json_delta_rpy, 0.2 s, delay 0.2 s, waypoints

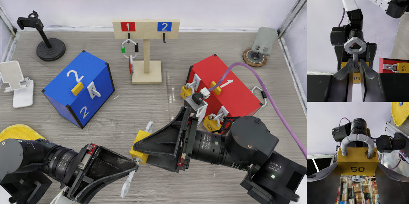R 137 8 287, 27 96 -9, -3 -9 -100, 54. L 100 35 285, -38 -92 10, -3 -9 -100, 10. Camera 5 0 720, 48 -2 -88, -1 -100 2

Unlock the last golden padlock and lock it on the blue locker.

{"right": {"position": {"x": -5.1, "y": 2.0, "z": -1.9}, "rotation": {"roll": 0.0, "pitch": 0.5, "yaw": 1.6}, "grip": 0.15}, "left": {"position": {"x": 0.0, "y": -0.8, "z": -1.8}, "rotation": {"roll": 0.3, "pitch": 0.5, "yaw": 0.4}, "grip": 0.00}}
